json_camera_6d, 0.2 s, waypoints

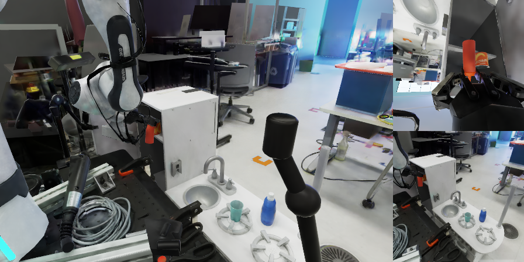R -188 -34 952, 47 22 85, -84 -18 51, 33. Camera 677, 0 -91 -42
{"arm": {"position": [-0.188, -0.034, 0.952], "rotation": [-0.265, 0.959, -0.104, -0.840, -0.176, 0.514], "gripper": 0.033}}

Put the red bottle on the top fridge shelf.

{"arm": {"position": [-0.177, -0.043, 0.969], "rotation": [-0.259, 0.966, 0.004, -0.815, -0.221, 0.535], "gripper": 0.000}}
